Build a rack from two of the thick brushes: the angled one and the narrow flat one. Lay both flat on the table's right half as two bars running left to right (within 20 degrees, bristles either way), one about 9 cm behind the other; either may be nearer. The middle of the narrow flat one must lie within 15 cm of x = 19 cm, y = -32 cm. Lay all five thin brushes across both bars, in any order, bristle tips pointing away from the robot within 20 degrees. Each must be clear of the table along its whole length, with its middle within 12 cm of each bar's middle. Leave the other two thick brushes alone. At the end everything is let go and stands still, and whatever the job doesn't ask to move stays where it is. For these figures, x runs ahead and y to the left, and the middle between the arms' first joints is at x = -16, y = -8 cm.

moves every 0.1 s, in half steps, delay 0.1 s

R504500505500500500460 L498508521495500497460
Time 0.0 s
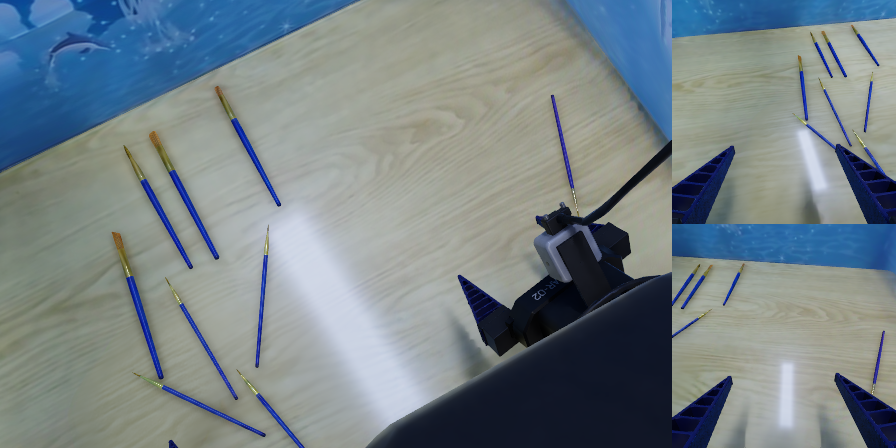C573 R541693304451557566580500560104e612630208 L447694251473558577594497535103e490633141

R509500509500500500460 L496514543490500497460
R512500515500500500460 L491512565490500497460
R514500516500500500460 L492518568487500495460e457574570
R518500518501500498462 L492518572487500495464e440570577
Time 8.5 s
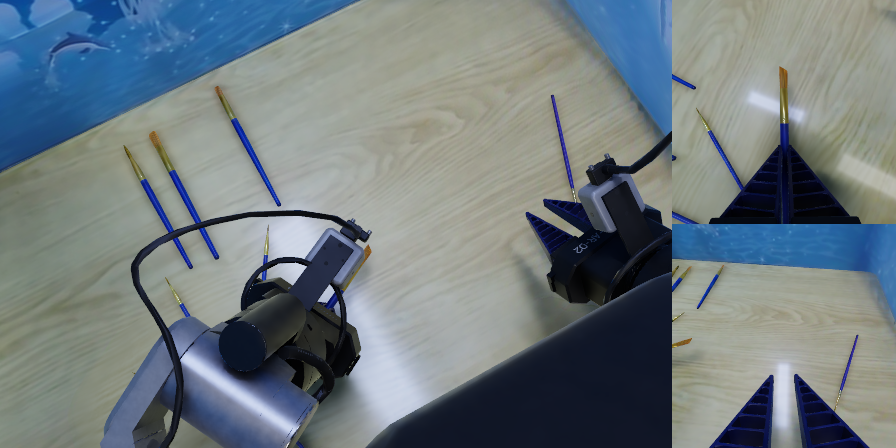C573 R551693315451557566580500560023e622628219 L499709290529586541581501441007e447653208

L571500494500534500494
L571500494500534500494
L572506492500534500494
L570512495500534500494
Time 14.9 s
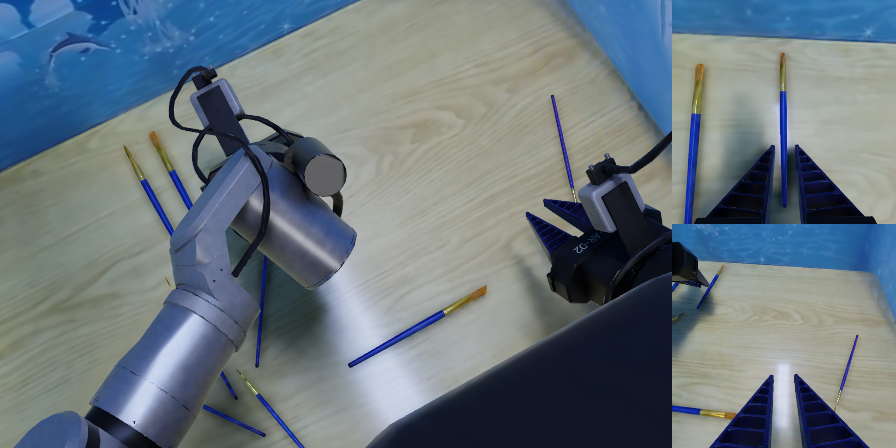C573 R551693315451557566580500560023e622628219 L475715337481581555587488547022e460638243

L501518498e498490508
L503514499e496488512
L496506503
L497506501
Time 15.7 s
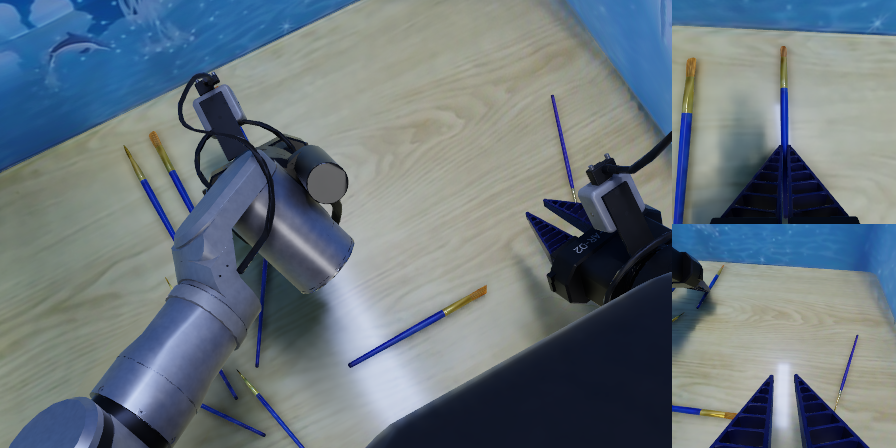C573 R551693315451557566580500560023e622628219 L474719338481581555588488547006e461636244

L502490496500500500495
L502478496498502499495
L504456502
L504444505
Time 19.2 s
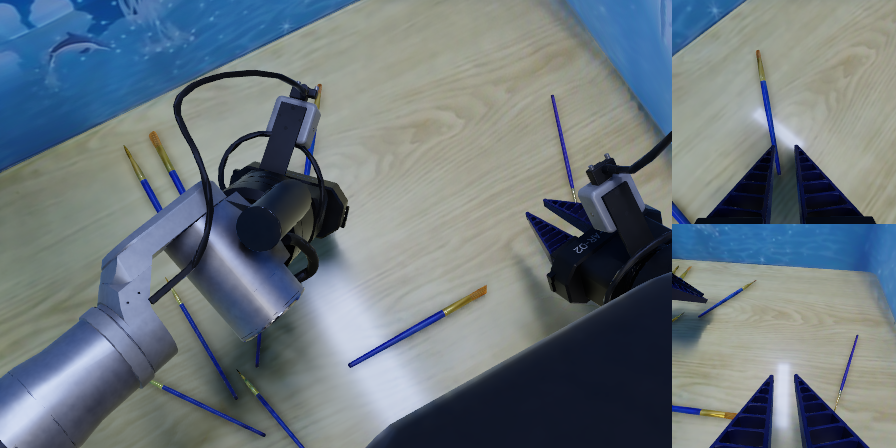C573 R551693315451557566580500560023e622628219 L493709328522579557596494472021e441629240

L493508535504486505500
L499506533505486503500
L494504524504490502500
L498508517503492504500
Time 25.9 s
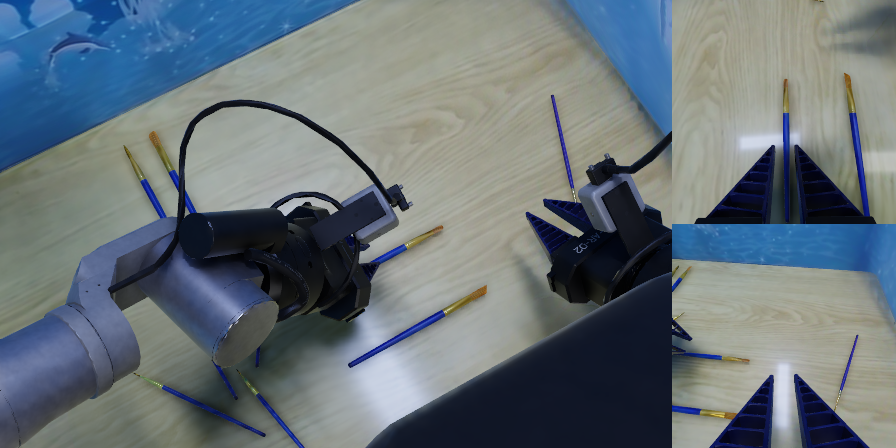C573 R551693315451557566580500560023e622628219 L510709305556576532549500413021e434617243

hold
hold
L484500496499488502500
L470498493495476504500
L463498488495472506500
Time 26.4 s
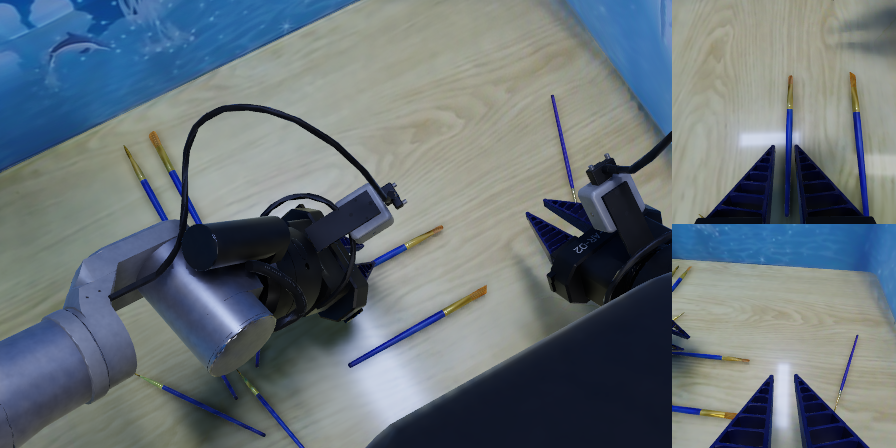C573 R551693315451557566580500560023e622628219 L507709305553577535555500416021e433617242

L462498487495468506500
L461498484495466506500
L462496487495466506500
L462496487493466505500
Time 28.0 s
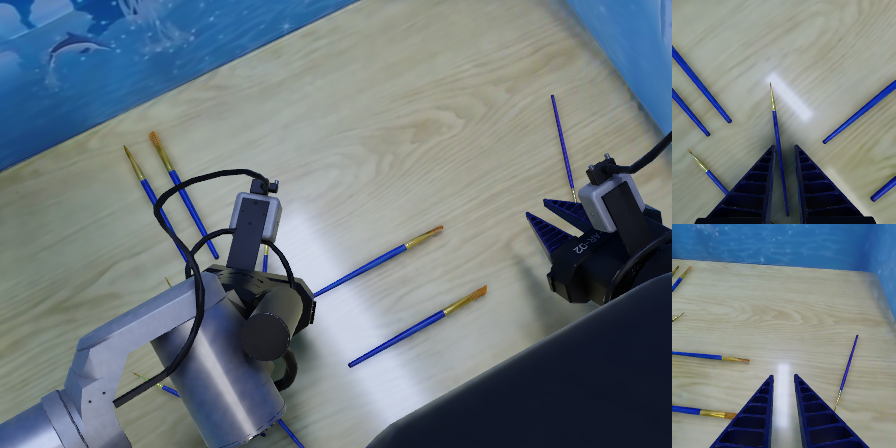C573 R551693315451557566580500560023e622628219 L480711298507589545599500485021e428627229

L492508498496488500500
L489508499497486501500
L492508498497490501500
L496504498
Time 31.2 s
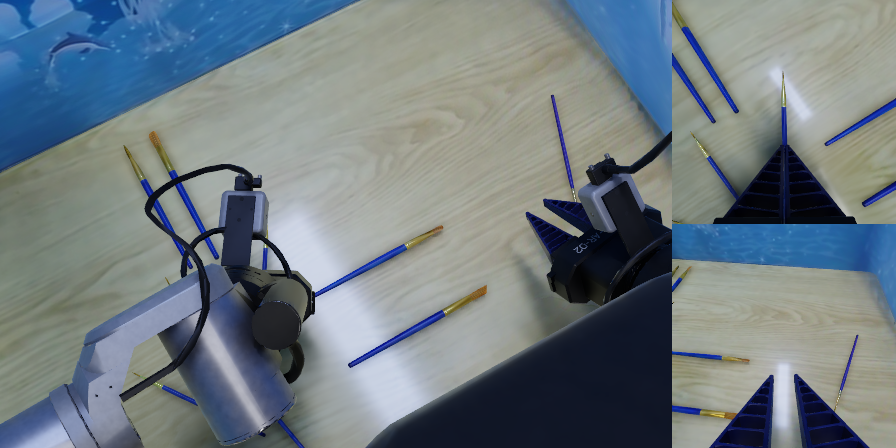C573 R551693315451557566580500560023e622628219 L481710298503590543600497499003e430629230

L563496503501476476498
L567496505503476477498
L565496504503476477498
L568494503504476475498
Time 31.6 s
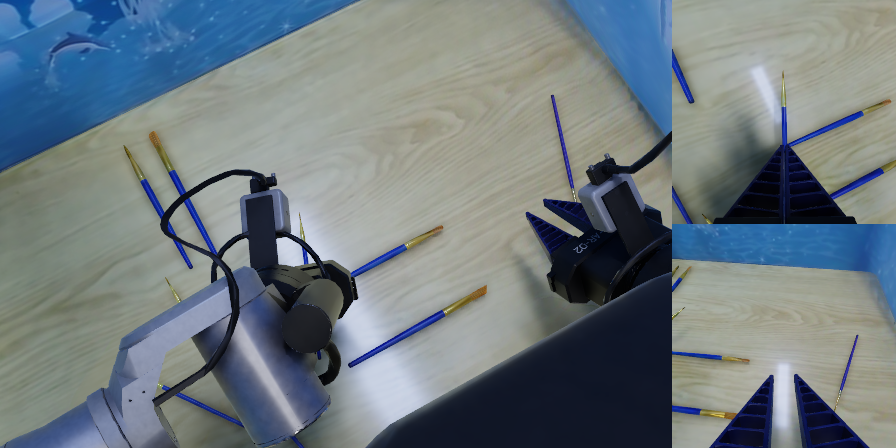C573 R551693315451557566580500560023e622628219 L493709299511589545597480516003e435635229

L568494503506476476498e537546476
L569494502507478477498e543550473
L570496500507476477498
L566502502507476477498
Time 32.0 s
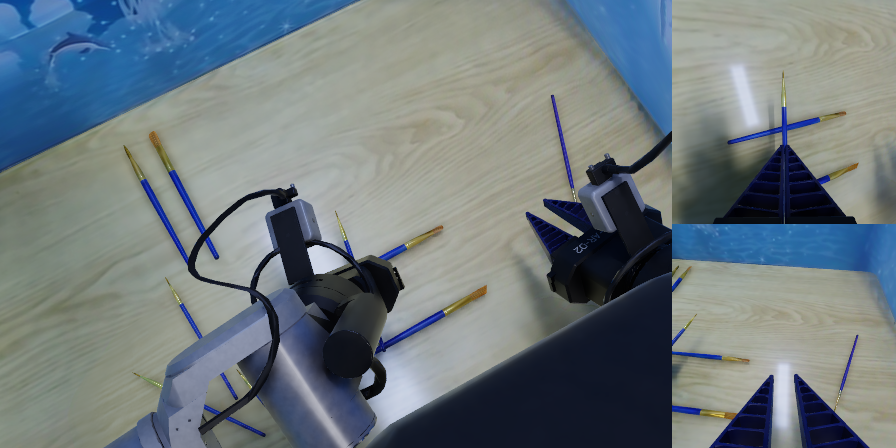C573 R551693315451557566580500560023e622628219 L506708300517584552588463531003e442643225

L566508502507478477498
L545526500506484485498
L533538497505490489498
L515540497503494495498
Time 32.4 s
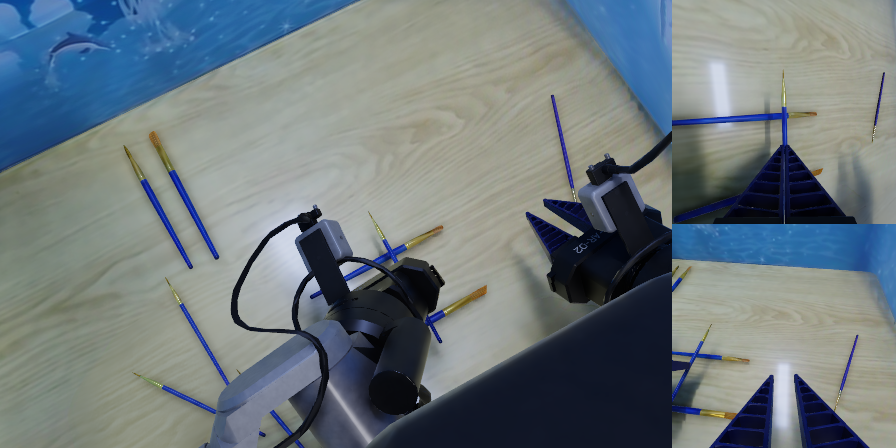C573 R551693315451557566580500560023e622628219 L518710301520578559577450540003e450650220

L507536495
L501524498
L501516498
L503510499
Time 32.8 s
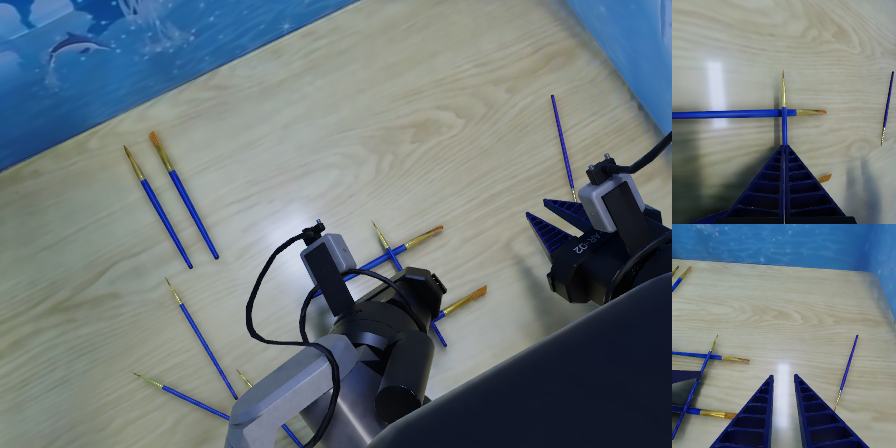C573 R551693315451557566580500560023e622628219 L519716301521577560575448541003e453652218

L503506499
L503504499500500500516
L501504498500500500516e495494511
L501492498500500500511e491492513
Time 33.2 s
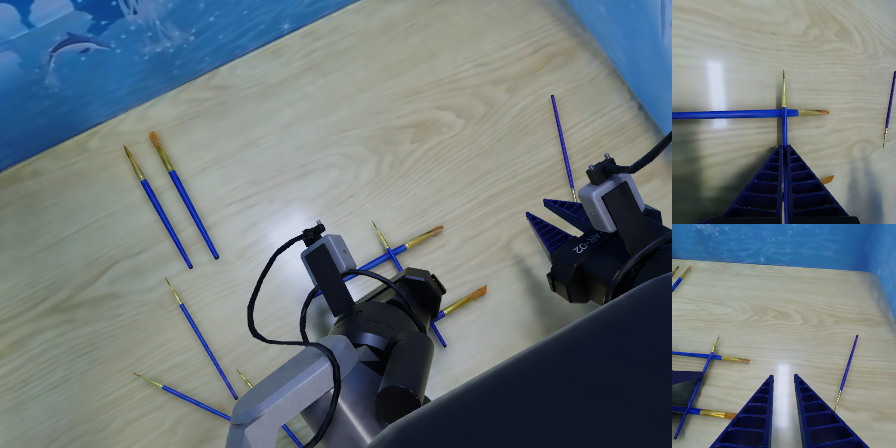C573 R551693315451557566580500560023e622628219 L519716301521577560575448541012e453652218

L497480501
L502456501
L502438501
L503456504
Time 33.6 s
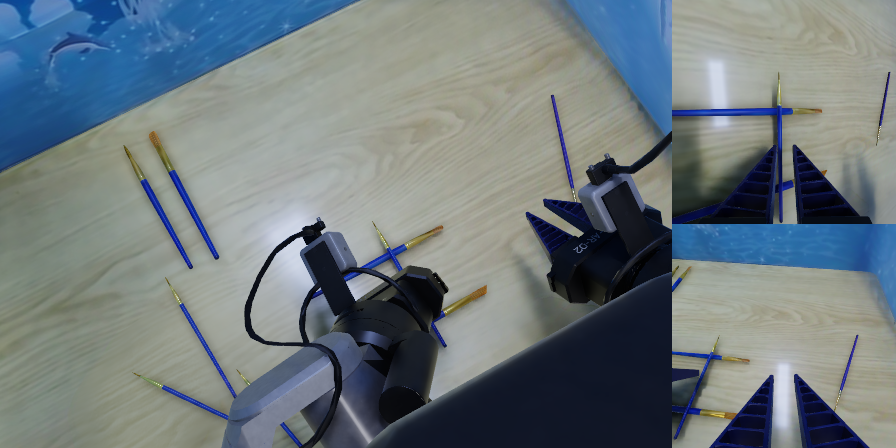C573 R551693315451557566580500560023e622628219 L519711300520578559575449542018e451650220

L503484504
hold
hold
L484500483494498504500
L470500467489498508500
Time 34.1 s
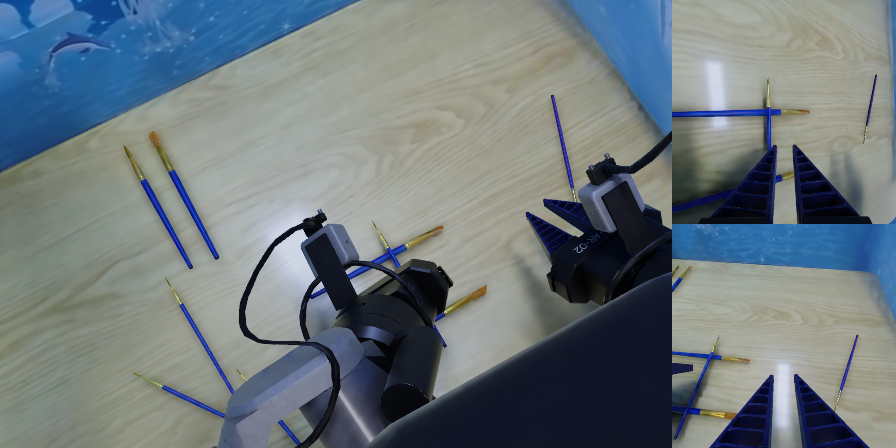C573 R551693315451557566580500560023e622628219 L519707300520578559575449542018e450650221

L462498456488498510500
L460498450486498511500
L458500447484496510500
L456500446484496510500
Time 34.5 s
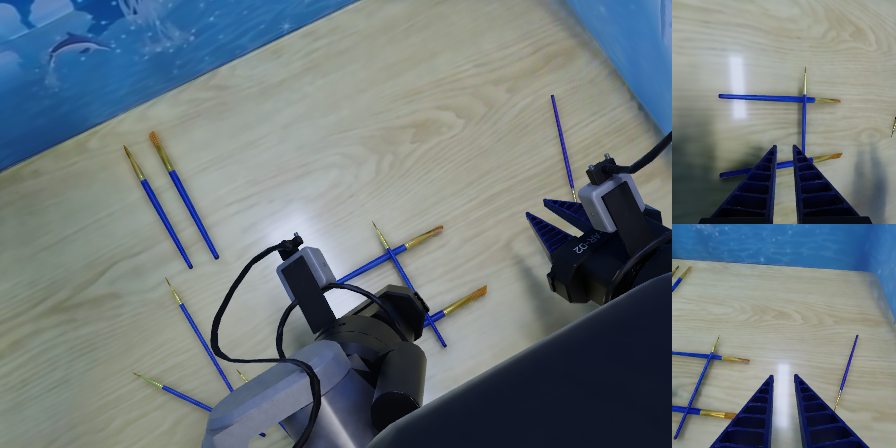C573 R551693315451557566580500560023e622628219 L510708290513585551578460548018e446648219

L458500450486496509500
L458500450485496508500e489502478
L456500446482494509500e491504478
L458502450484494510500
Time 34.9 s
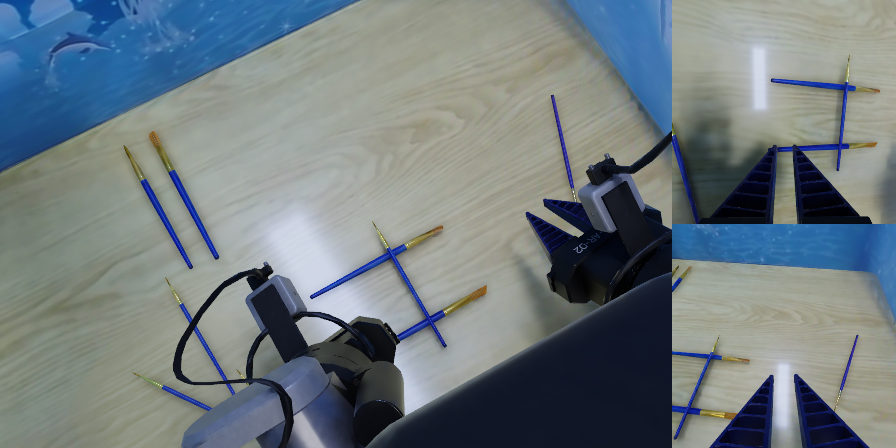C573 R551693315451557566580500560023e622628219 L501708280505591541579471554018e442648216

L460502450484494510500
L460504450482494509500
L475502469491496504500
L479504476491496504500
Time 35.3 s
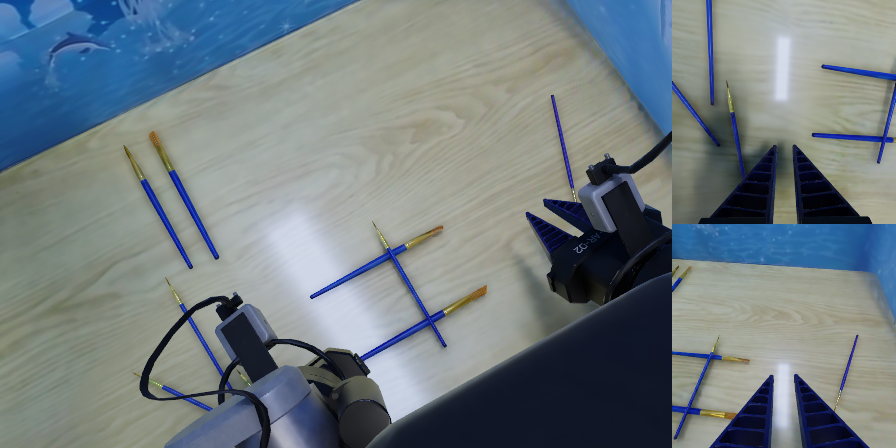C573 R551693315451557566580500560023e622628219 L493709270497595530579483560018e440647214

L477506470488496505500
L475508474488494505500e486486511
L483506480491496504500e483484516
L484506487493498505500
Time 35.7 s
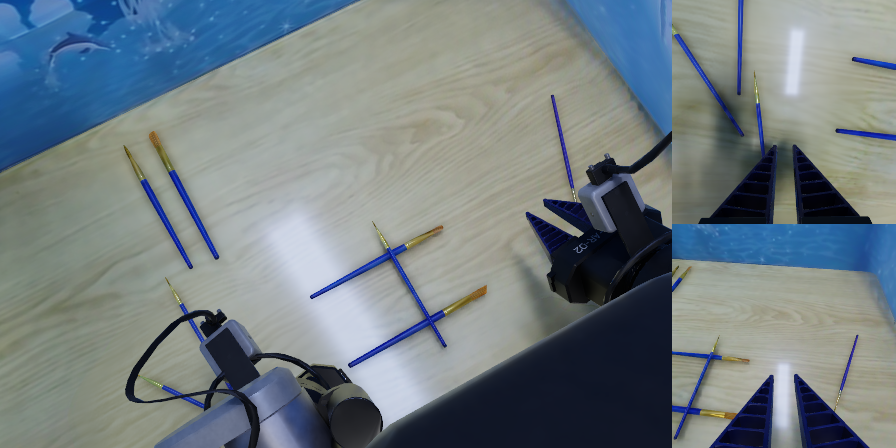C573 R551693315451557566580500560023e622628219 L489710264494597523577490563018e438646214

L487510486493496505500
L488510487494496504500
L492508489492498503500e490484520
L492508489492498503500e487480525
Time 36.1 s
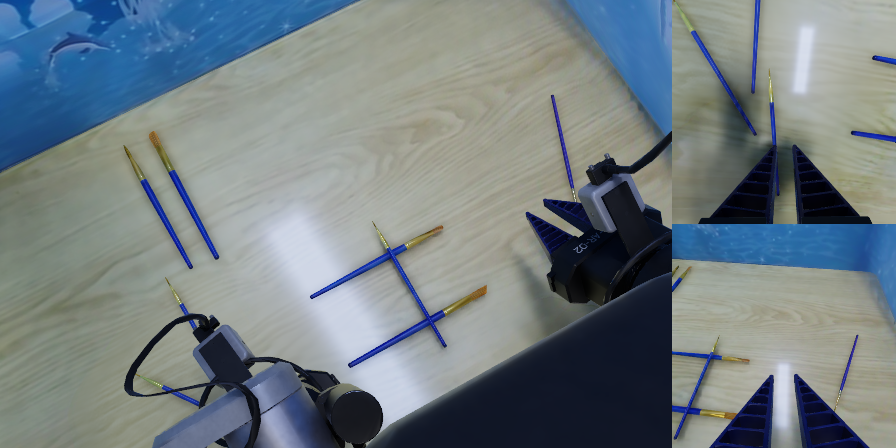C573 R551693315451557566580500560023e622628219 L487712262491598517576496565018e438645216

L488506496495498504500
L491508491496496503500
L493506492496496503500
L496504494e492486516
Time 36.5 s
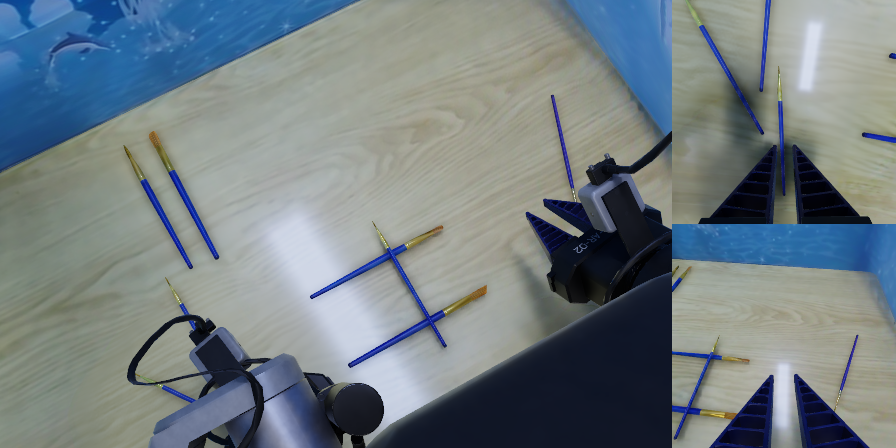C573 R551693315451557566580500560023e622628219 L485713261489598514575499566018e436643219

Le492486516
L496500503
hold
hold
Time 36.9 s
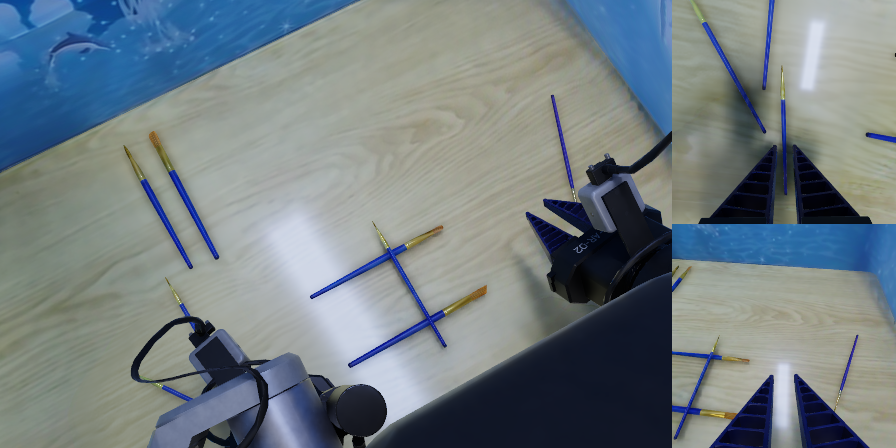C573 R551693315451557566580500560023e622628219 L485713260488598513575500566018e436641220

L498514499
L498526499
L499528497
L501524498e498494508
L503516499e496490512
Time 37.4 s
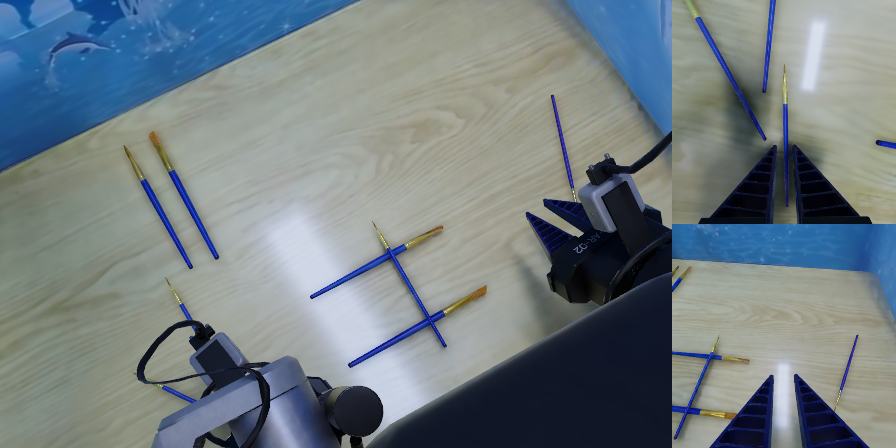C573 R551693315451557566580500560023e622628219 L485717260488598513575500567018e436642219

L497510501
L498508499
L500506500
L500506500500500500482
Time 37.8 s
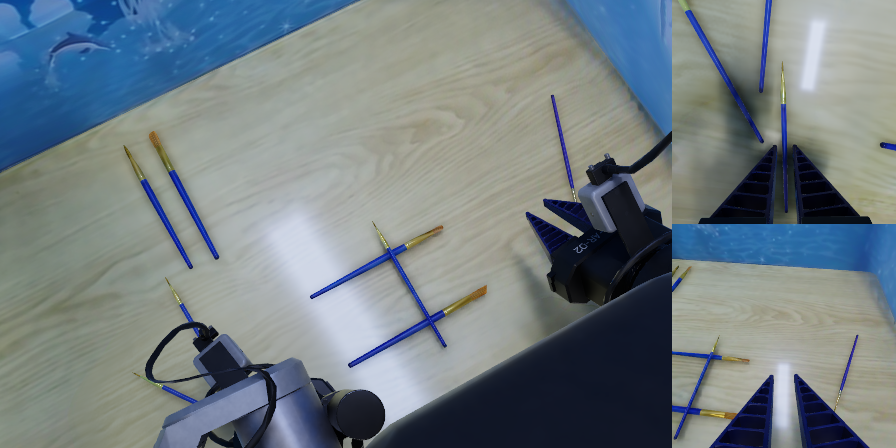C573 R551693315451557566580500560023e622628219 L485719260488598513575500566018e435641221

L500506500500500500482e495490511
L501500498500500500493e493490510
hold
L499486497
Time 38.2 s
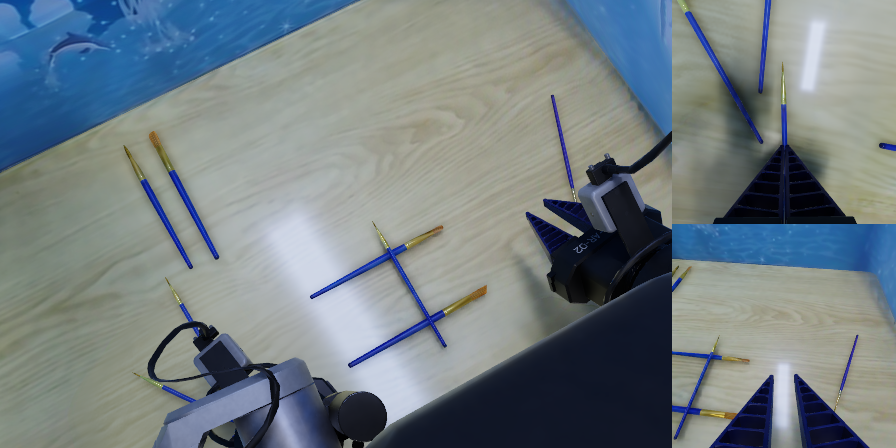C573 R551693315451557566580500560023e622628219 L485719260488598513575500566003e435640222

L499474497
L501456503
L501446503
L503464504e488478519
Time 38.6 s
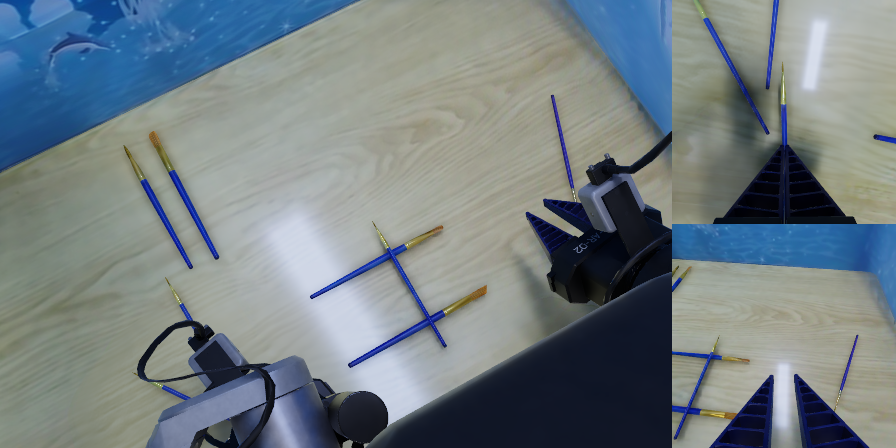C573 R551693315451557566580500560023e622628219 L484713259488598512575501567003e434638223

L503488504e491484513
hold
hold
hold
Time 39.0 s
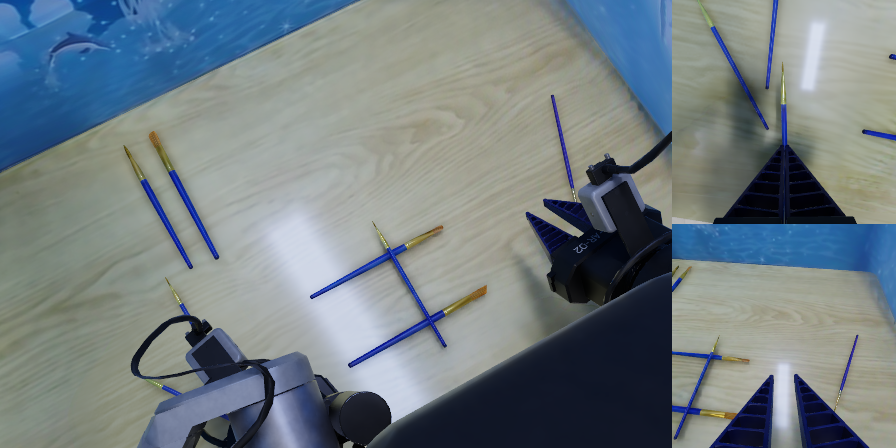C573 R551693315451557566580500560023e622628219 L484710260488598513575500566003e433636225

L516496517502504496498
L529494535506506492498
L541494552509508491498
L542494558509508491498
L545494561508510488498e518490531
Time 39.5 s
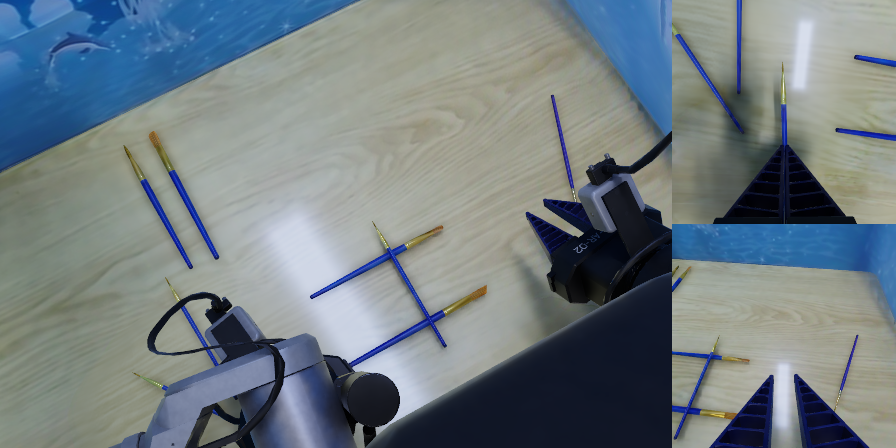C573 R551693315451557566580500560023e622628219 L491709267494598517578494562003e435636228

L543494560508510488498e517492529
L541494559509508491498
L545494557508508488498
L546494559508508488498
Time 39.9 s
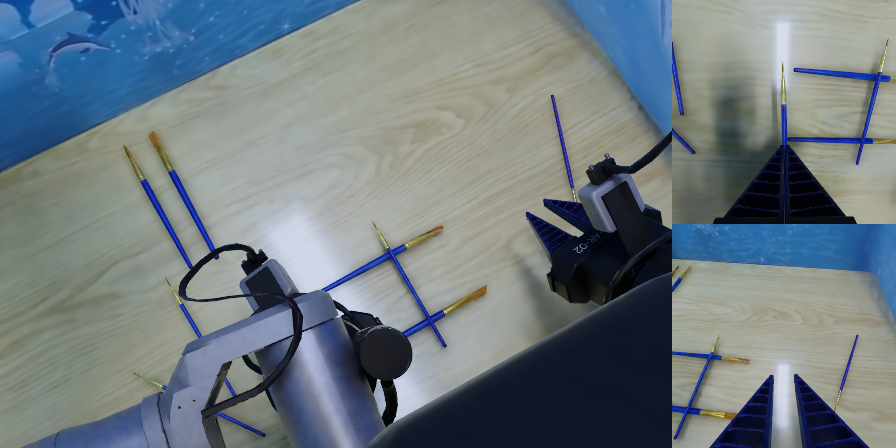C573 R551693315451557566580500560023e622628219 L500708279503597523581484556003e439635234

L543494560507508490498
L544500559507508490498
L542506558508508488498e530510511
L534518547505506489498e529514506
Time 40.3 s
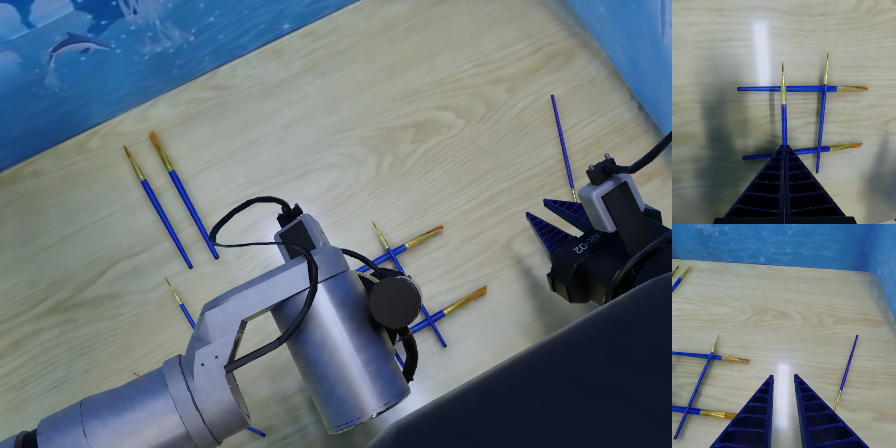C573 R551693315451557566580500560023e622628219 L509708290513595528583474549003e444635238

L527528539505504491498
L516532522
L507534508
L502528501
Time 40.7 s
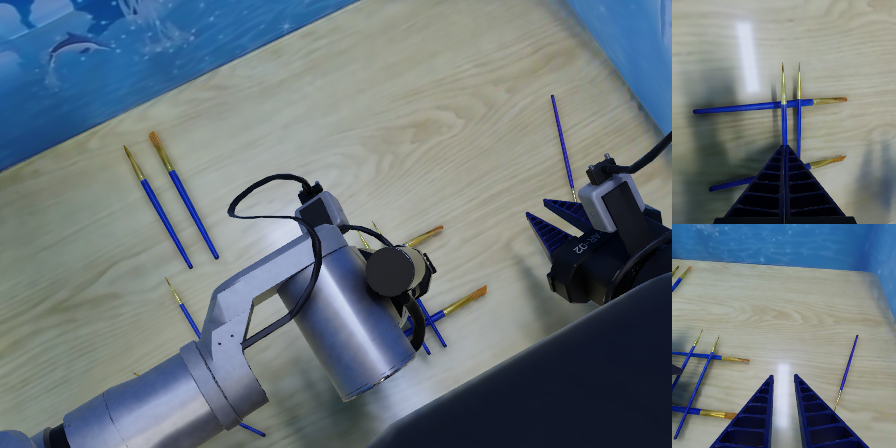C573 R551693315451557566580500560023e622628219 L514713297518593530583469546003e449637238

L500518500
L500510500
L501506498
L501504498500500500516
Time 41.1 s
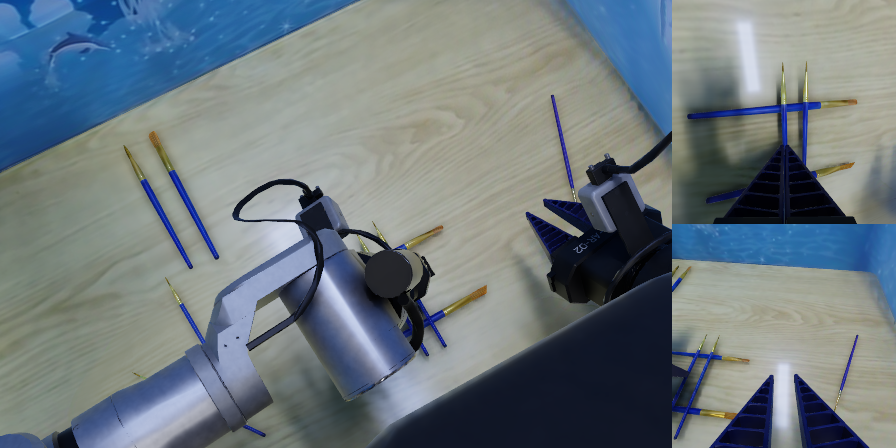C573 R551693315451557566580500560023e622628219 L514716297518594530583469546003e450638238

L502502501500500500516e498492508
L502490501500500500511e495486511
L497480501
L500456500
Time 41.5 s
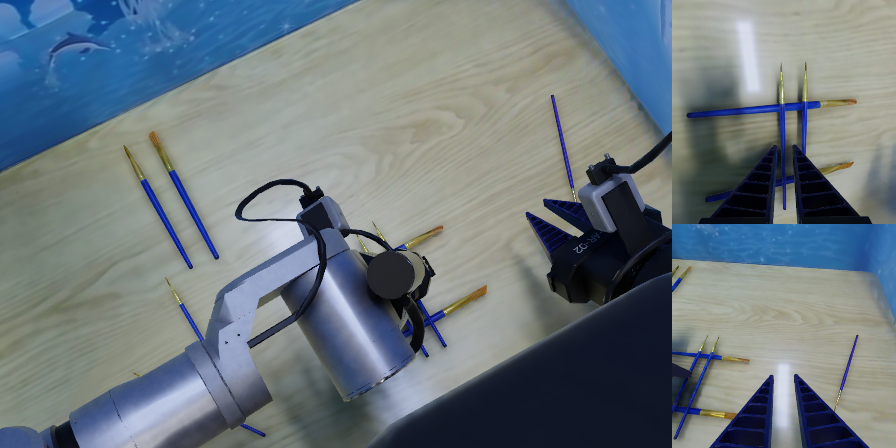C573 R551693315451557566580500560023e622628219 L514715297518594530583469546017e449636239

L502438501
L503456504
L503484504
hold
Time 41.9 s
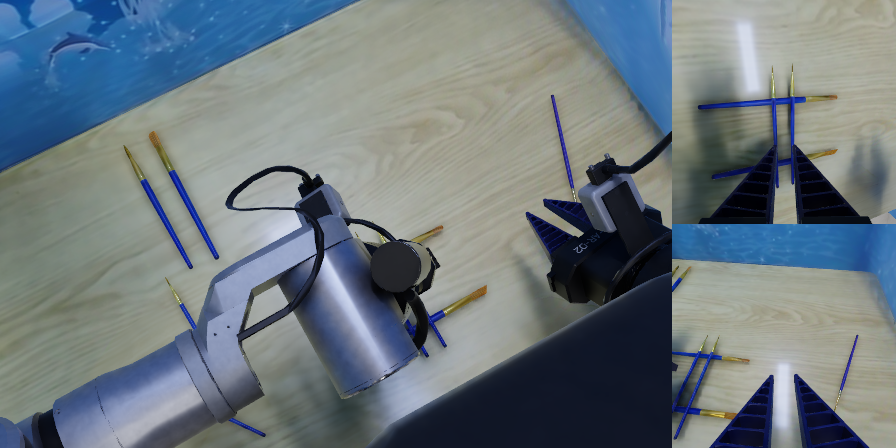C573 R551693315451557566580500560023e622628219 L514707297518594530583469546017e447634240

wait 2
L479500489498494504500
L460500477497488505500
L447502468498484508500
L444502465498484508500
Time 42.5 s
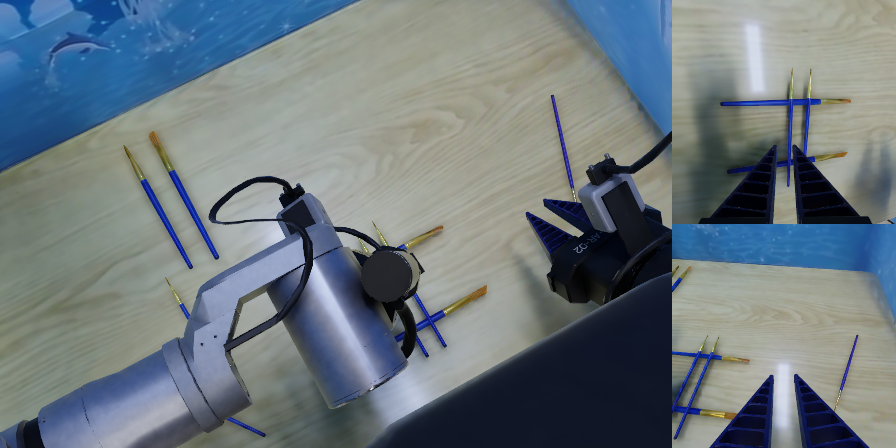C573 R551693315451557566580500560023e622628219 L509707294513594530581472552017e444634239

L441502461498484508500
L440502460495482509500
L441502461495482509500
L442500464496482507500e477512461
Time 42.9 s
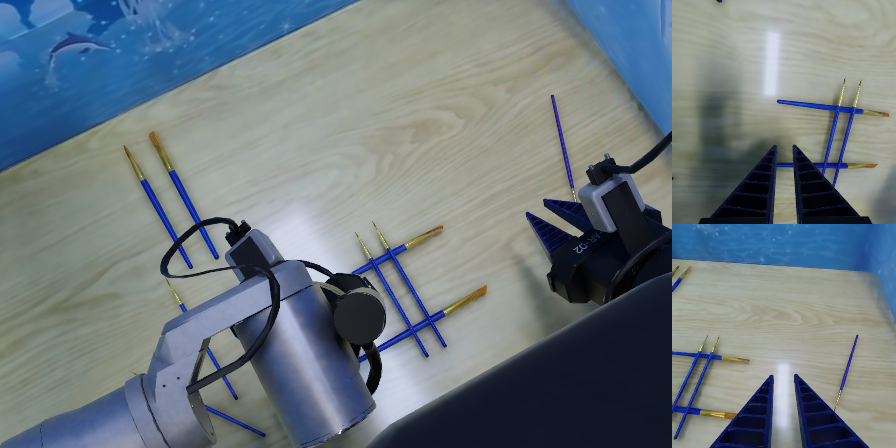C573 R551693315451557566580500560023e622628219 L496708287503596529575479563017e437634233

L440500463496484507500e477514457
L442502464496482507500
L442502464496482507500
L442502464496482507500
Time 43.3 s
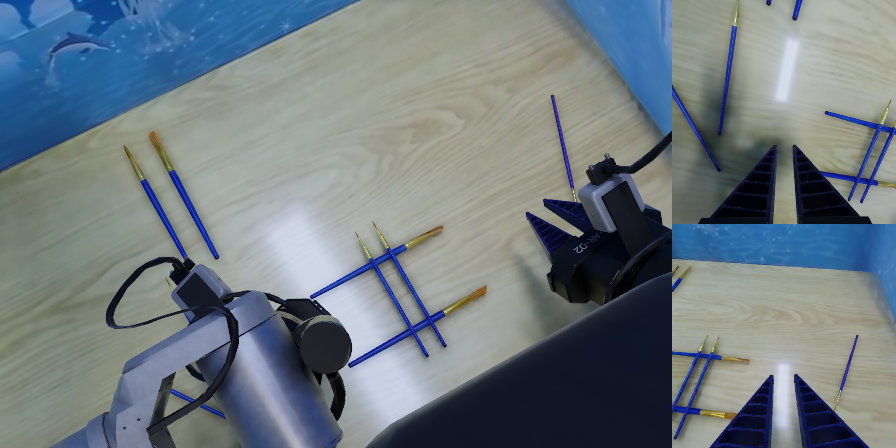C573 R551693315451557566580500560023e622628219 L483708279494596526567485573017e433635226

L440502465494480508500
L443504466494482508500
L466502478497490505500
L472504481496490503500
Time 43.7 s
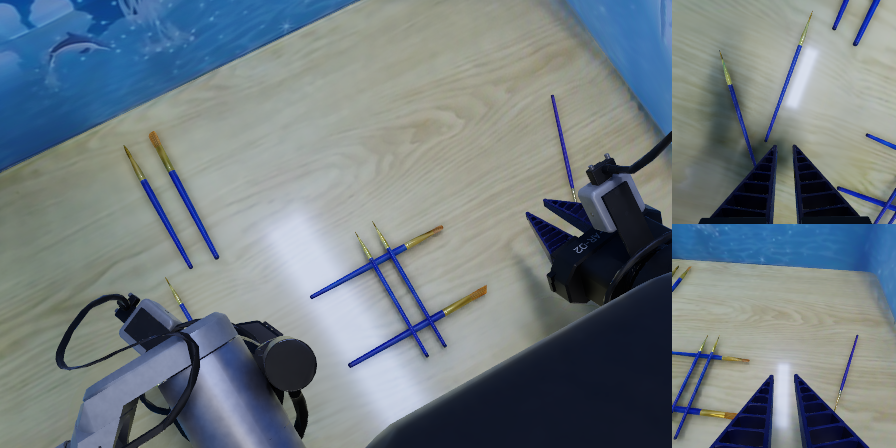C573 R551693315451557566580500560023e622628219 L472709273486597521558491581017e428634220

L470506480495486504500
L465508480495486506500
L476506485498490504500e487488498
L477508488498490504500e490486502
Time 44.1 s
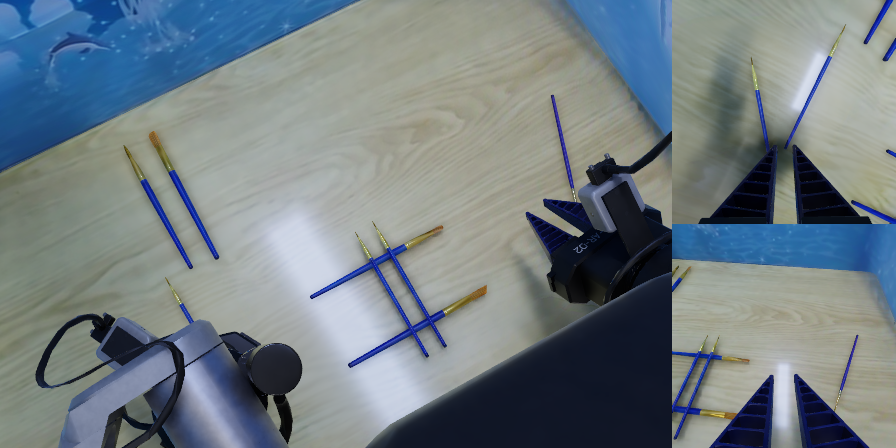C573 R551693315451557566580500560023e622628219 L466710269481597517551495586017e427634218

L485508490496492503500
L487510491496492503500
L488508494496494503500
L489508495496494503500
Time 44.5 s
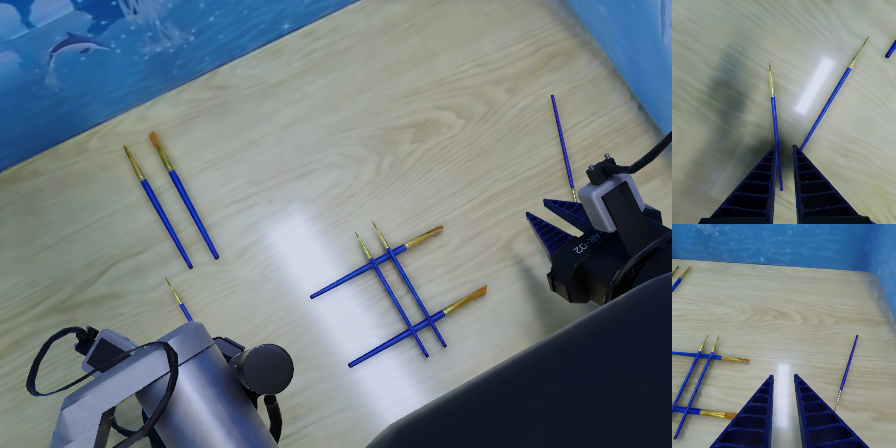C573 R551693315451557566580500560023e622628219 L463711267479597514546498589017e425632218

L492508494496494503500
L492506494499494502500e495488509
L492506494499496502500e493484510
L493502496
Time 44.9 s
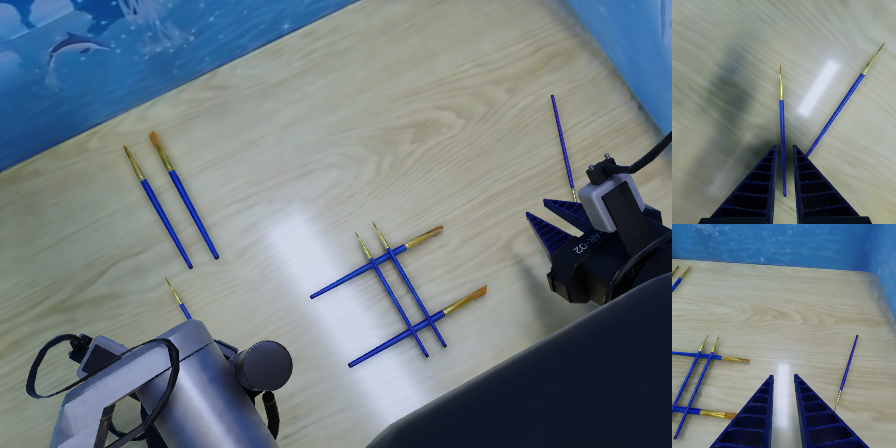C573 R551693315451557566580500560023e622628219 L461712266477597511542500591017e425632219

hold
hold
hold
L500514500
L501526498
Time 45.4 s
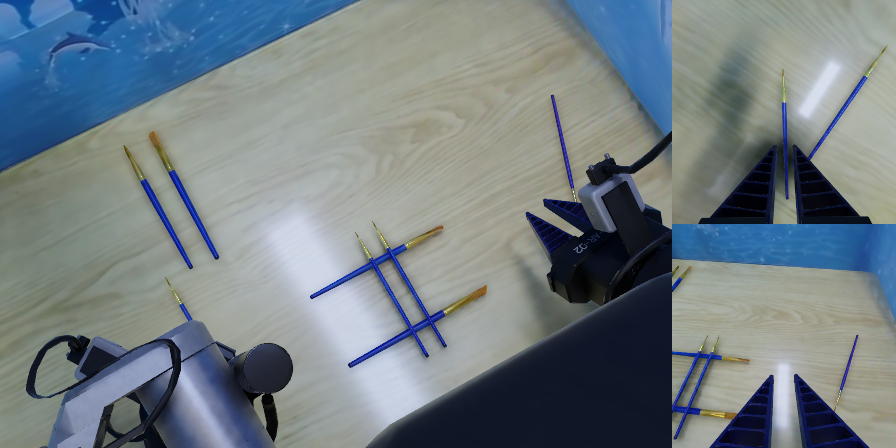C573 R551693315451557566580500560023e622628219 L460713266476596511542500591017e425631220

L501528498
L501524498
L500518500
L501514498
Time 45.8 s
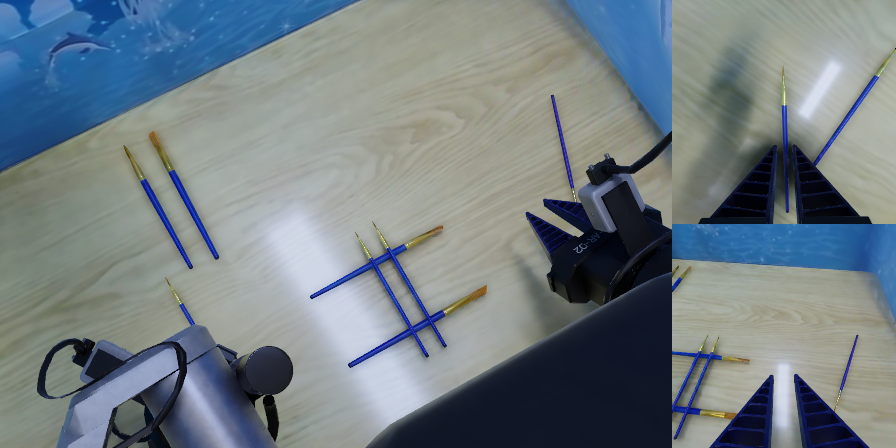C573 R551693315451557566580500560023e622628219 L460718266476596511542500591017e426633219

L503508499
L503506499
L502504501500498500482
L502504501500498500482
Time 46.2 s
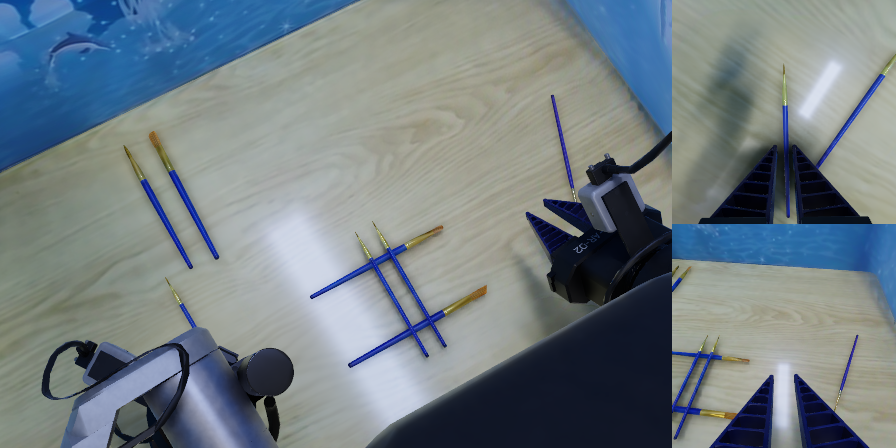C573 R551693315451557566580500560023e622628219 L460719265476596511541500591012e426633219

L502502501500500500494
Le497494505
L502490501e495488506
L500476500
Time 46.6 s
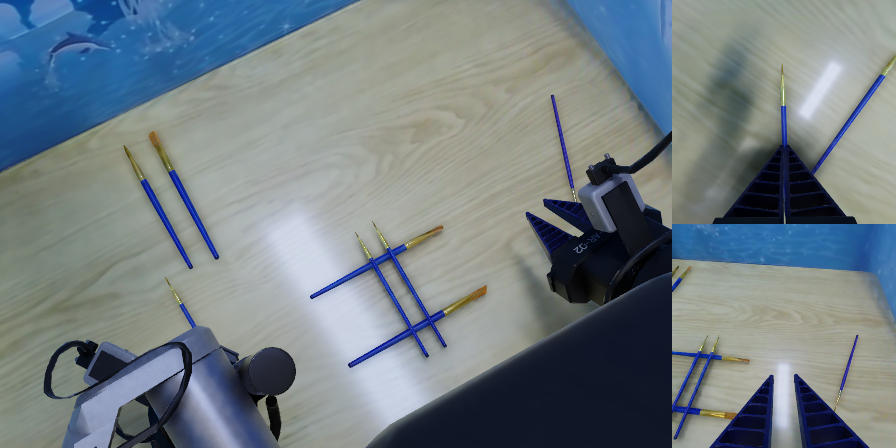C573 R551693315451557566580500560023e622628219 L461719265476596511541500591004e426633220

L500456500
L501446503
L502464505
L503486504
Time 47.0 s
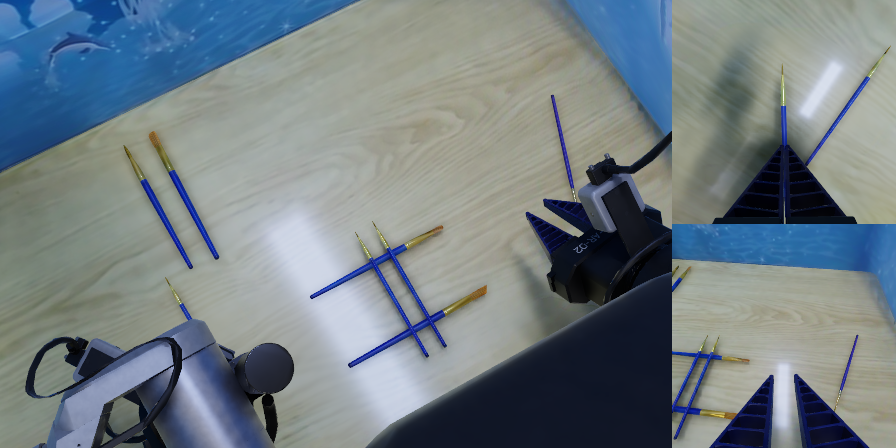C573 R551693315451557566580500560023e622628219 L460711265476596510541501591004e424630221

L500498500
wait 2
L520498513504508497497
L539496525507514495497
L558496532510520494498
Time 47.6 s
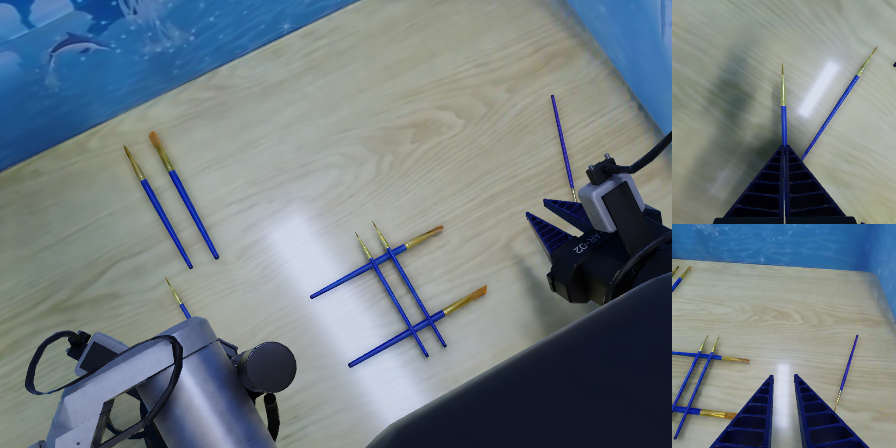C573 R551693315451557566580500560023e622628219 L463710267477597513544499590004e425629222

L560496535509524496498
L564494537510524494498
L563494539510524494498
L559496535507522495498
